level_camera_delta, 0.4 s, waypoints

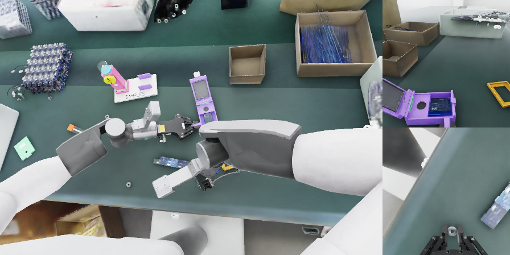R -109 708 81, -28 95 -13, -40 0 91, 15. L -120 721 271, 90 41 18, 20 0 -98, 10. Camera 737, -17 92 34, 98 18 0

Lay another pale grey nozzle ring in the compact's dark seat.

R509477548498531505485 L500500500500500500490
